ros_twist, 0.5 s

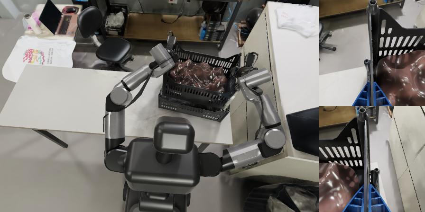R 543 -407 375, 72 -13 -68, -18 -98 0, 4. L 613 1 378, 72 -11 -69, -17 -99 -1, 4. Camera -163 19 1234, 46 2 -89, 8 -100 2

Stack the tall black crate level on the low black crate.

right_twist: {linear: {x: -0.001, y: -0.001, z: -0.006}, angular: {x: 0.00, y: 0.00, z: 0.00}}
right_gripper: {position: 0.000}
left_twist: {linear: {x: -0.001, y: -0.001, z: -0.006}, angular: {x: 0.00, y: 0.00, z: 0.00}}
left_gripper: {position: 0.000}
